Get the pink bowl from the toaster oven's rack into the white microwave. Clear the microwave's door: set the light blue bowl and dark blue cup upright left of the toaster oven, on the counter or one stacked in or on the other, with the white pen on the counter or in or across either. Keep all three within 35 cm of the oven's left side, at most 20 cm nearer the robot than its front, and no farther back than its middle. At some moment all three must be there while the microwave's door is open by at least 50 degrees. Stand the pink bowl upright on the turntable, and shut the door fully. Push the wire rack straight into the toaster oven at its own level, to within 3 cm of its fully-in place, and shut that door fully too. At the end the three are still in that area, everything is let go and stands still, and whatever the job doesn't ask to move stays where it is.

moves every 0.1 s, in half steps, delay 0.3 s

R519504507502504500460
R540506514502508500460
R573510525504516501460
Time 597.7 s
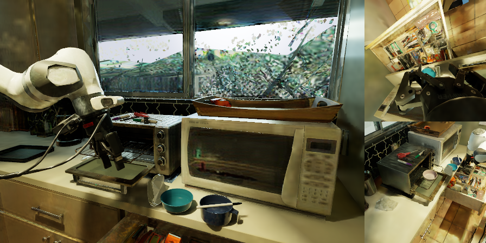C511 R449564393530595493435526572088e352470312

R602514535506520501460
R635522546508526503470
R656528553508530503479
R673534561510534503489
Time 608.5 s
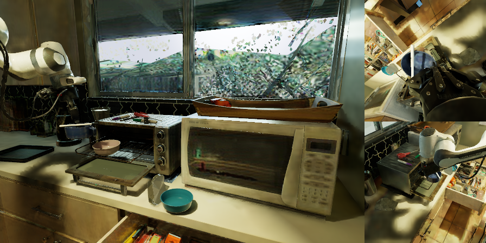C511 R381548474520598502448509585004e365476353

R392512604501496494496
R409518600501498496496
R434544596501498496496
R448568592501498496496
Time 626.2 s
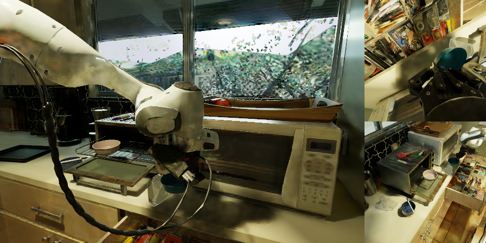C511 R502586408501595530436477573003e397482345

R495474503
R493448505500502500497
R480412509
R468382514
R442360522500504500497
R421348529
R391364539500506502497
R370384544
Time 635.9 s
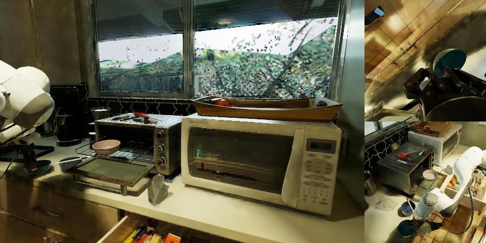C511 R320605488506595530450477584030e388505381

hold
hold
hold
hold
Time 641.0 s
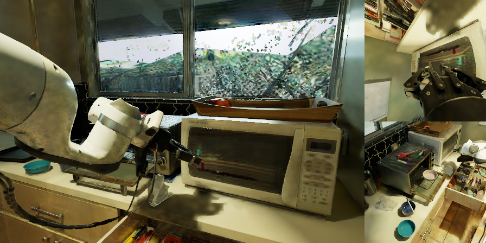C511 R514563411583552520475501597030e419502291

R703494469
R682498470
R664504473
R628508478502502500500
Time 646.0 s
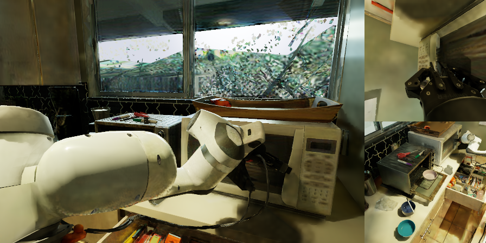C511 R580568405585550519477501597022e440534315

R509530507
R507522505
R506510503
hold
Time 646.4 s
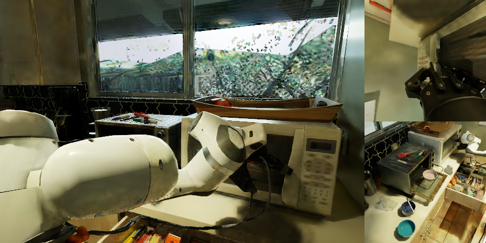C511 R581570406584550520477500597022e440536317

R500494498
R498492498
R496494499
R496496499
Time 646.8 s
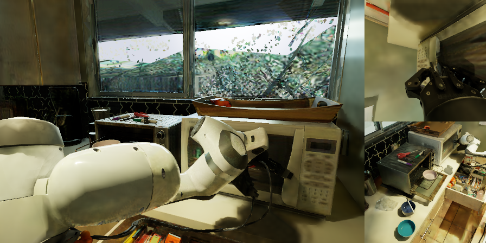C511 R582573406584550520477500597022e441539318

R496496499
R496496499
R496496497
R496498497
R496498497
R496498497
R496498497
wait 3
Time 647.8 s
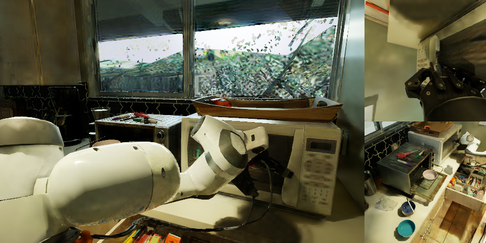C511 R582572406584550521477500597022e441539318

R501502496
hold
R502502498500500500478
R502502500500500500478
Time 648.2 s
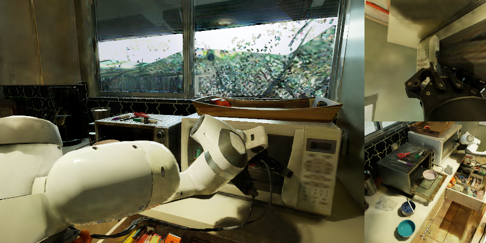C511 R582572406584550521476500597022e441538318

R500502500500500500480
R499502504500500500490
R499502504500500500491
R499502504500500500491
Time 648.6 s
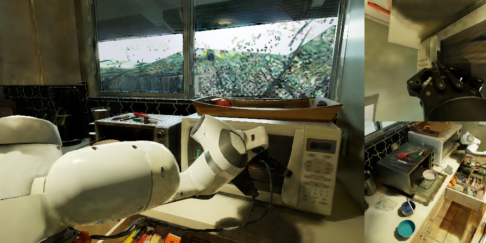C511 R582572406584550520477500597010e441538318

R499502504
R499502504
R499502504
R499502504
R488502484500506500491
R475502464500512500491
R463502446498518500491
R451502430498520502491
R440502415496526501491
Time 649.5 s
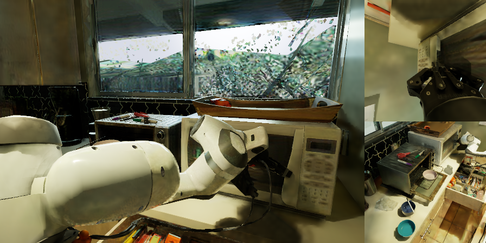C511 R582572405584550520478499598009e441537317

R431500405496528501491
R410500392496536501491
R394500380496540501491
R373500373496544501491
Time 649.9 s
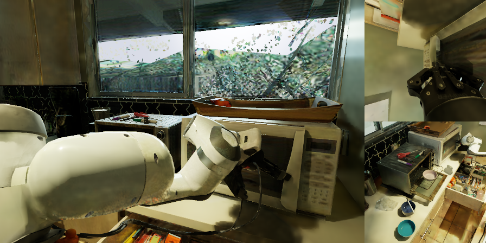C511 R577572398586550511489498599009e439531310

R359500371495546503491
R346500379497546508491
R339500386496544512491
R333498399498542514491
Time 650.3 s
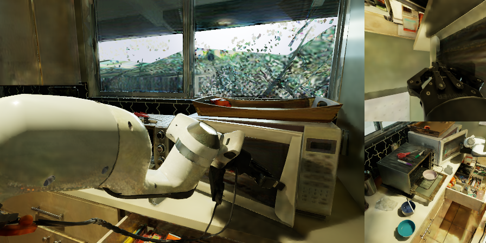C511 R565572383586551494509498600009e432519300

R329498411498540514491
R325498424500540512491
R323498436500540512491
R323498450500540512491
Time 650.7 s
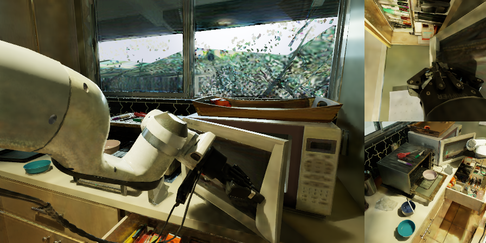C511 R544572368580555475532498595009e422505294

R324496461502540512491
R324496475502538512491
R326496485504538513491
R328496500506538513491
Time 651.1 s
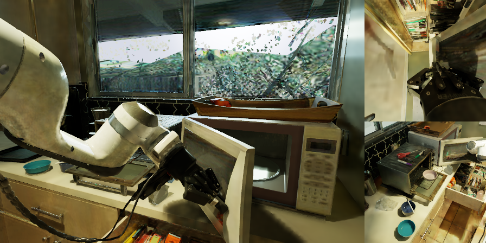C511 R519572359570559459552498585009e411493292

R331496508508538513490
R333496520508538511490
R336494531510538512490
R338494543510538512490
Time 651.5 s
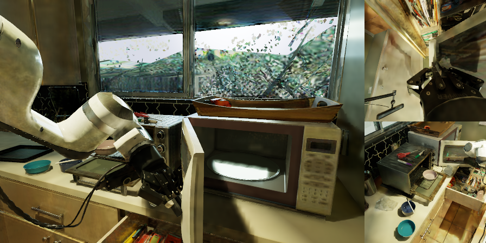C511 R494573357557562446569499572010e404487295

R341494552512540512490
R350494559510538512490
R359494565510538514490
R389494559508530513490
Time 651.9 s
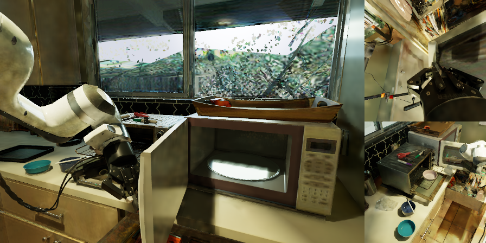C511 R470573361544566439582498557010e401483299

R412494550508522511490
R440494538506516511490e469478544
R455494530506514513490e466478538
R466494523504512513490
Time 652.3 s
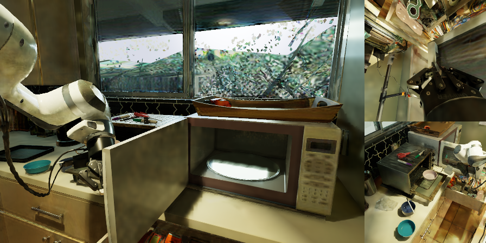C511 R452573369533569435591496542010e400480307

R473494518505508511490
R480494515505506511490
R482494514505504511490
R482494514505504511490
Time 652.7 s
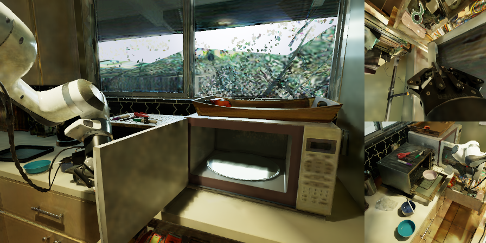C511 R447573371529569434593496537010e397478312

R482494514505502511490
R482494514505502511490
R482494514505502511490
R482494514505502511520
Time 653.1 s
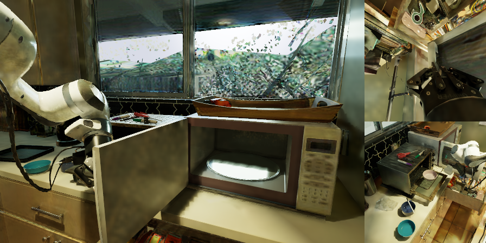C511 R447573372529569434593496536010e396478313

R482494514505502511520
R482494514505502511520
R487490518507500509513
R495486523507498507500
R501484522505498505500
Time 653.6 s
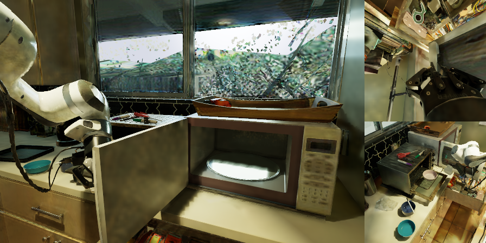C511 R446574371527569433594498535022e396478313

R505486519506496503500
R506490513
R505496507
R504500503
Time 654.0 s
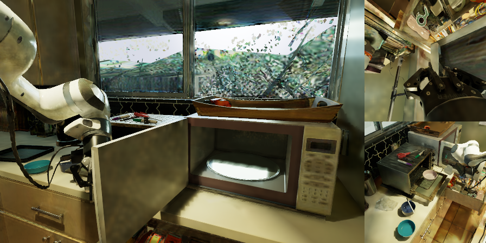C511 R444573372524571434594500534030e395477313

hold
R502504500
R495486520
R489466537
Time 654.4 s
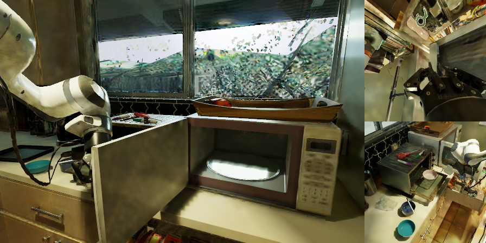C511 R445572373524572435594500535030e395477313

R482452552
R480444558e462480555
R484452544494492497500e466484542
R488462529493486495500
R490468525493474493500
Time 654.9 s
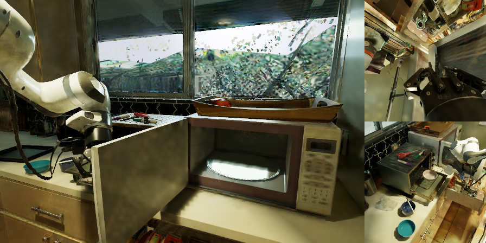C511 R443569378524574437593500536030e394477315

R490470525495462493500
R493464533497446492500
R492462541499436492500
R489464549501428494500
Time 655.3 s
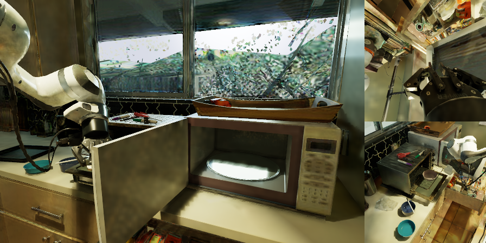C511 R441563385531573439590499544030e391475318

R486464555503422494500
R486470559505420495500
R487474563509420495500
R486478567511420495500
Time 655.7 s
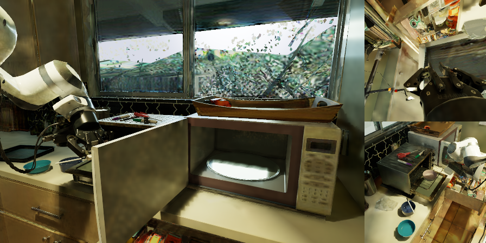C511 R439557394552570451571497571030e392476314

R484480566510420497500
R483484564510422497500
R481486562510426497500
R482488552510436497500
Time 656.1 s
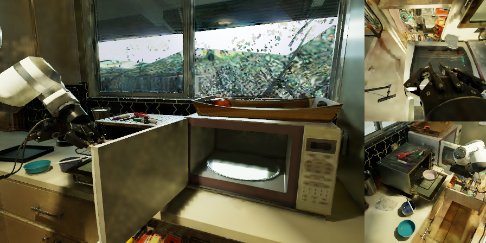C511 R437552404569568475537496593030e397480305

R484490544510446497500e560570436
R484490542510458497500e551558455
R484490544512468498500
R476492569517468494500
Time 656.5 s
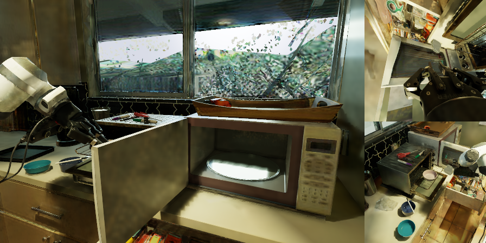C511 R434550414574567502502495600030e403486296

R468492594521464493500
R458500625523456491500
R449506646525450492500
R449514644525452492500
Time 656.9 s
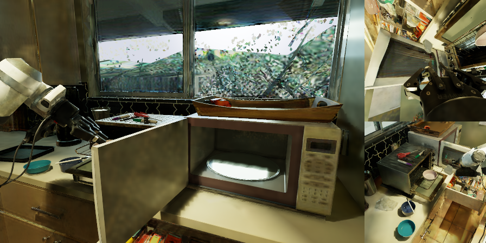C511 R432549421574565518484491598030e408490293

R452518637523456491500
R465514604519470495500
R474508579517482496500
R484500554514490498500
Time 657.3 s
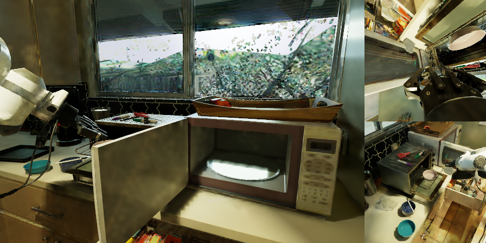C511 R425550440569559542459483590030e412492298

R488496543512492500500
R491496531512496500500
R492496525510498501500
R493498521510500501500
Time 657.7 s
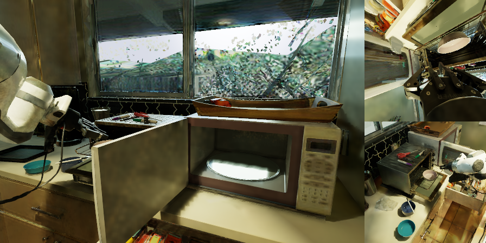C511 R422552449565556552448482584030e414492303

R493498519510500501500
R493498519510500501500e512506514
R493498519510500501500
R493500517508500503500
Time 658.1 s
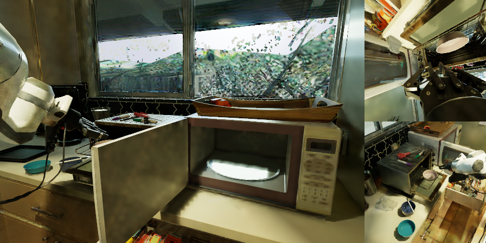C511 R422552450564555554447481583030e414492303

R494500511506502503500
R497498506
hold
hold
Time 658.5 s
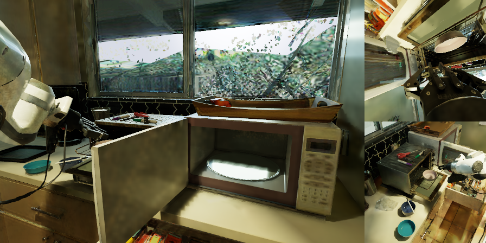C511 R421552452564553555447479582030e415492304

R503500496
R503500496
R503500496
R503500496
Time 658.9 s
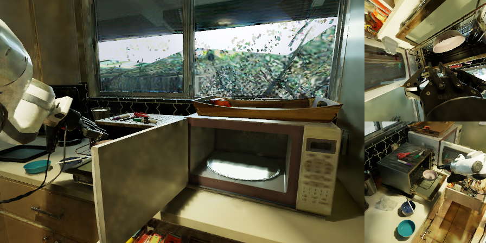C511 R421552453564553556447477582030e415492305

R503500496
R501500496
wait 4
R501522506500498500508
R502544514500498500508
R505572525500498500506
R503592533
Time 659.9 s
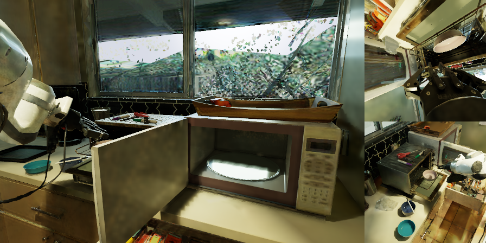C511 R421552453564553555448478582031e416493306

R499584534
R499568532
R500540528
R503522525
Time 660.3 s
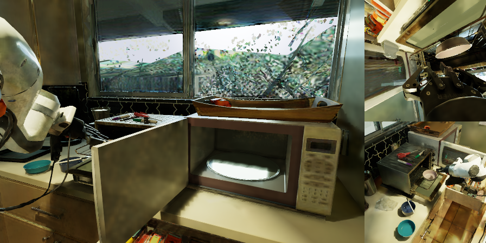C511 R423561455564553555448478582038e417494310

R501510518
R500504514
R498502512
R499502510
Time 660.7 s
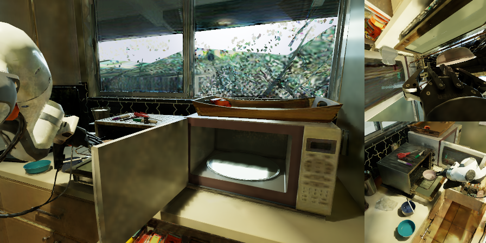C511 R423568457564553555448478582038e418494315

R499504510
R499504510
R499502508
R499500506
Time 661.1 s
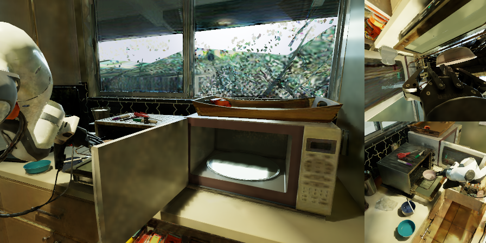C511 R423568458564553555448478582038e418493316

hold
hold
hold
hold
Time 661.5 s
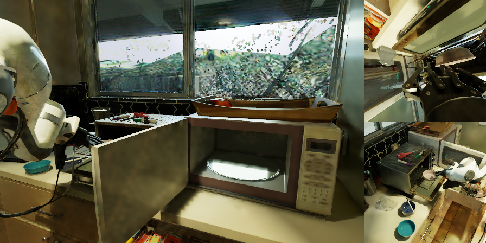C511 R423569459564553556447478582038e416492317

hold
hold
R498502498500500502462
R498502498500500502462
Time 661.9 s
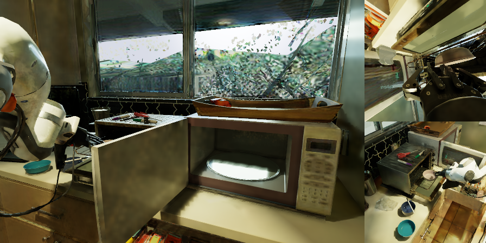C511 R423569459564552556447478582038e416491317

R498502498500500502464
R498502498500500502474
R498502498500500502484
R498502498500500502493
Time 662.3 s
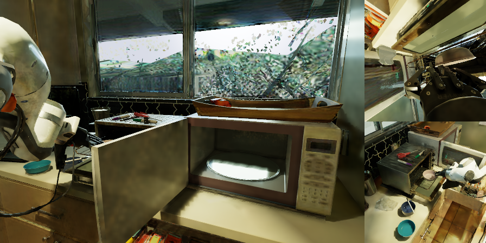C511 R423569459564552556447478582021e416491317

R498502498500500502495
R498502498500500502495
R498502498500500502495
R498502498
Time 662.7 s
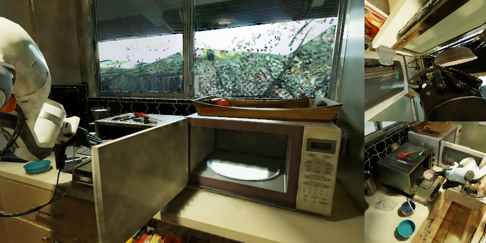C511 R423569459564552556447478582005e416491317

R500502498
R500502498
hold
R498480498
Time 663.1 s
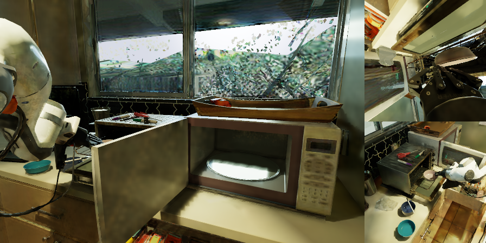C511 R423569459564553556447477582005e416492317

R499458496
R499438490
R505424482
R509434481
R511448479
R510470483
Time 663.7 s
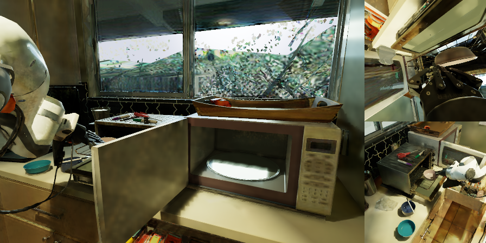C511 R421565459563554556447476581005e416492315

R508482487
R508490487
R506492489
R508492489
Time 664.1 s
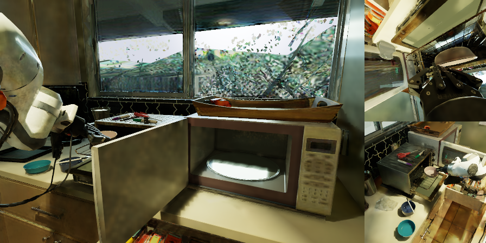C511 R422558458562554557447475581005e416492311

R508490489
R506492489
R505494493
R503498494
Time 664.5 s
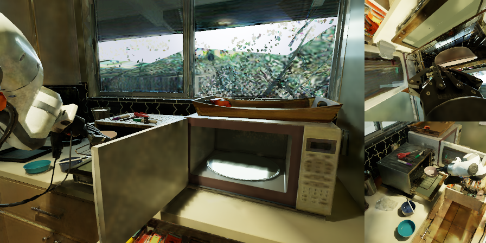C511 R422558457563554557447476581005e416492311

hold
hold
hold
hold
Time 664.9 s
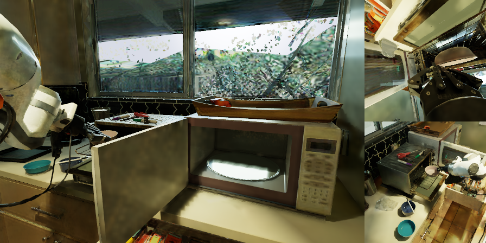C511 R423557456564553556447477582005e415492309

R505476497
R510452489
R523416479500502500495
R535392471500504500495
R557368458502506500495
R572354450
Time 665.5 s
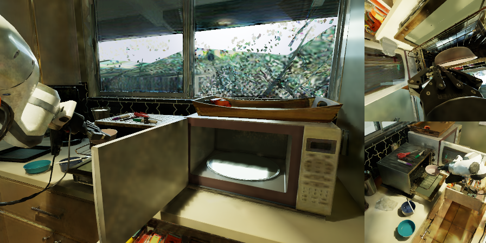C511 R423554455564553555447478582005e415492307

R596358437502506502495
R613368429
R632394422502506502495
R645414420
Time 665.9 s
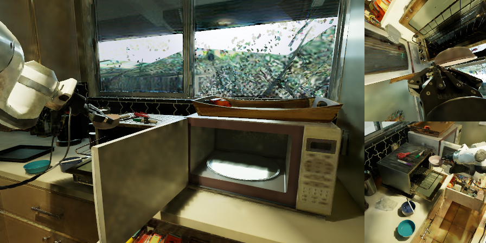C511 R430534448566553553450478584005e414494297

R653444419500504502495
R657462420501504504495
R662482424e517566452
R666496431503500505495e520564460
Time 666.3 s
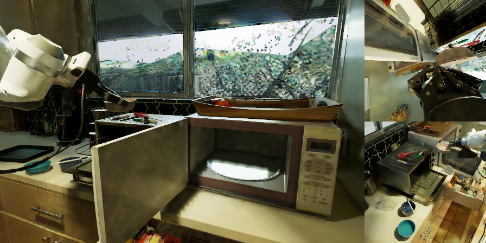C511 R450518435569552551453478586005e414501284

R667502433504500503495
R671502436
R673500436505502497495
R675498434
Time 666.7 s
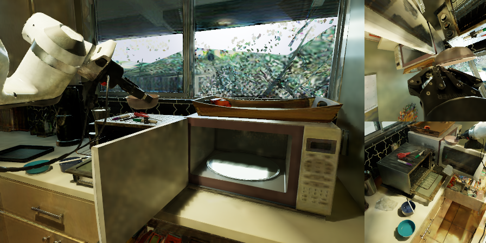C511 R474514421569555548457478588005e415510275

R675498434503502494495
R675500434503502494495
R677510435503504494495
R677520437501504496495
